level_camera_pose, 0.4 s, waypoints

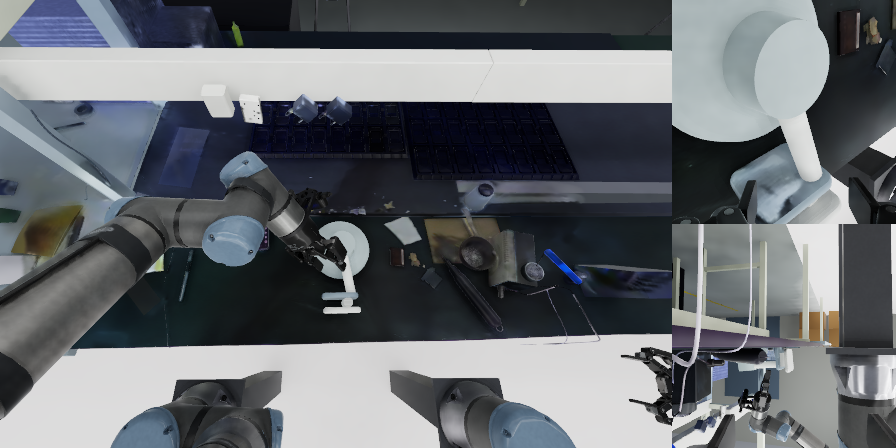R 673 698 -62, -96 19 22, -22 1 -97, 88. L -5 625 176, 50 80 -33, 81 -57 -15, 65. Camera 746, 1 91 42, 100 -1 0
R668674234404519522478501403088 L499656294550580467581443485065

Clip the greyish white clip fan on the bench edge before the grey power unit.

L510674287549581467582445485065
